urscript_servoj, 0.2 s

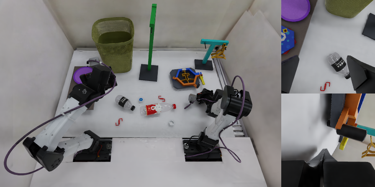R joints -23 104 19 55 -32 -107, 367 -391 20, 87 20 -45, 44 9 89, 0. L joints -33 58 65 -48 -37 -36, 271 236 263, 83 18 -53, 29 -95 12, 90. Camera -190 44 943, 50 -1 -87, -1 -100 0
servoj([-0.3979, 1.8139, 0.3314, 0.9516, -0.5565, -1.8628]) # right
rq_move(255) # right
servoj([-0.5753, 1.0057, 1.1318, -0.8300, -0.6515, -0.6201]) # left
rq_move(0) # left

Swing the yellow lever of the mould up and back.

servoj([-0.3282, 1.8581, 0.4152, 0.9167, -0.4929, -1.8196]) # right
